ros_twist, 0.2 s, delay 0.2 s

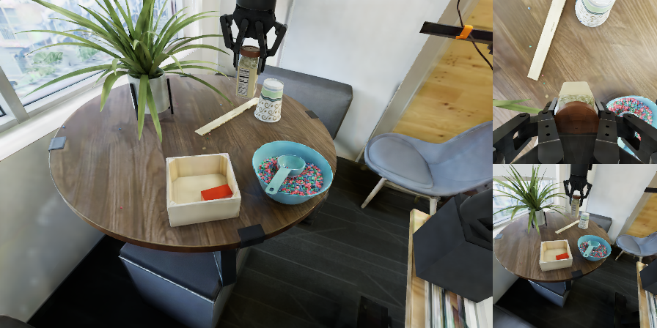R 623 26 216, -1 0 -100, -98 -19 1, 40. Camera 423 523 403, 24 -70 -67, -90 -42 11

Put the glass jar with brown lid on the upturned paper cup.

twist: {linear: {x: 0.008, y: -0.235, z: -0.029}, angular: {x: -0.03, y: 0.01, z: -1.01}}
gripper: {position: 0.000}
